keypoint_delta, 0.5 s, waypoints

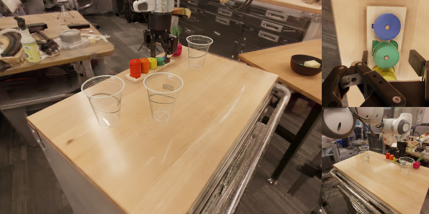R 7 317 696, 1 100 -2, 78 -2 -63, 64. Camera 348, 2 62 79, 100 -4 0

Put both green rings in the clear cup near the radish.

R499503500500499502494502509
